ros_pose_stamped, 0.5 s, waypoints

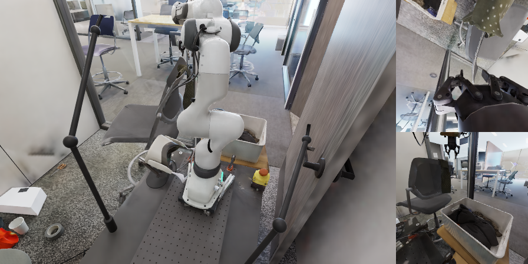R 622 354 550, 14 26 -96, -58 80 13, 60. Camera -595 -167 926, 75 27 -61, 35 -94 1
pose: {position: {x: 0.6221, y: 0.3539, z: 0.5505}, orientation: {x: -0.297, y: 0.943, z: 0.103, w: 0.109}}
gripper: {position: 0.0602}

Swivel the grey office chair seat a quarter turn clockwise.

pose: {position: {x: 0.6621, y: 0.4018, z: 0.5273}, orientation: {x: -0.344, y: 0.925, z: 0.123, w: 0.100}}
gripper: {position: 0.0447}
